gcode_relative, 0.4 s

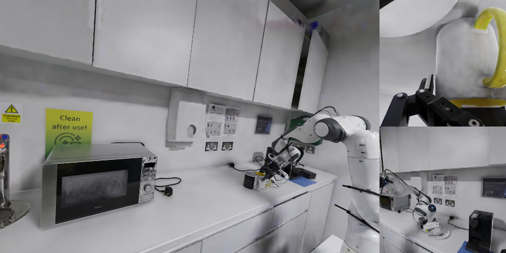R 562 -92 63, 38 56 -73, -83 55 -1, 88. Camera -119 965 501, 86 -50 -10, -49 -86 12

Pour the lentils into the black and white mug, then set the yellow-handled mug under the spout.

G91 G1 X0.6 Y-0.5 Z-0.4 A-0.3 B-0.1 C-0.1 S45.2
